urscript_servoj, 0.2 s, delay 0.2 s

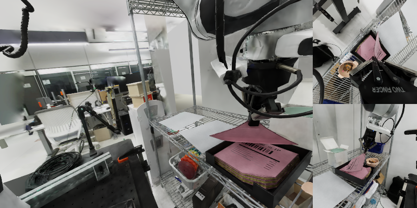R joints 1 27 -13 -111 29 140 7, 638 -96 185, 15 20 -97, 63 74 25, 2. Camera 308 -266 342, 32 92 -23, 92 -36 -16
servoj([0.0172, 0.4652, -0.2355, -1.9459, 0.5145, 2.4401, 0.1174])
rq_move(248)

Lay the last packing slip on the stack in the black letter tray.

servoj([-0.0516, 0.5672, -0.1832, -1.9582, 0.6073, 2.5568, -0.0159])
rq_move(254)
